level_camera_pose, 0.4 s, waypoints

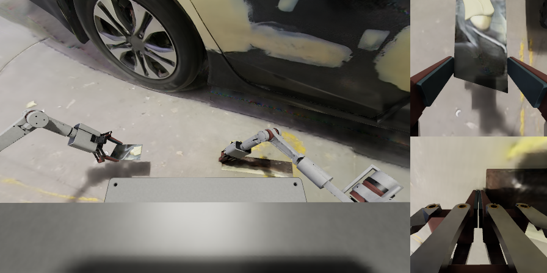R 84 941 378, -44 90 6, 89 44 -11, 1. L -371 767 341, 50 87 1, 0 1 -100, 71. Base. Camera 958, 0 88 48, 100 0 0
R521735344456590506589544489001 L407692335550587501500501400071 B500500500

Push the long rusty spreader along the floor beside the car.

R529735345457590504590543491002 L407692335550587501500501400030 B500500499
